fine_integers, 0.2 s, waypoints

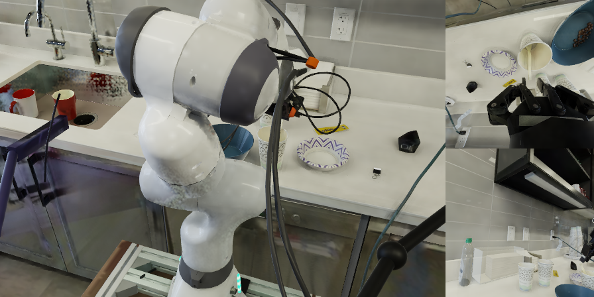R 436 -57 166, 47 -7 -88, 15 99 0, 35. Camera -589 -246 790, 76 27 -58, 33 -94 -1
43623,-5677,16602,2031,26376,-488,3543

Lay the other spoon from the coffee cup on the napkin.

44177,-5703,15095,2141,26422,-492,3596
